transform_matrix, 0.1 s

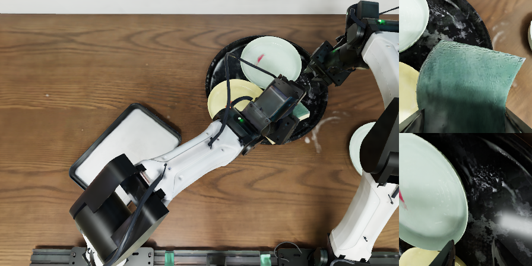R 483 -264 88, 20 23 -95, -61 -73 -31, 30. L 335 -159 136, 40 -58 -71, -67 -71 20, 55. Camera 64 36 789, 33 1 -94, 1 -100 -1
right matrix: 0.764 -0.612 0.203 0.483 -0.645 -0.728 0.233 -0.264 0.005 -0.309 -0.951 0.088; gripper: 0.030
left matrix: 0.622 -0.672 0.401 0.335 -0.399 -0.713 -0.576 -0.159 0.673 0.198 -0.712 0.136; gripper: 0.055

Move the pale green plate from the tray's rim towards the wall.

right matrix: 0.765 -0.612 0.203 0.484 -0.644 -0.728 0.235 -0.263 0.004 -0.310 -0.951 0.085; gripper: 0.031
left matrix: 0.623 -0.672 0.401 0.335 -0.399 -0.713 -0.576 -0.159 0.673 0.199 -0.712 0.135; gripper: 0.044
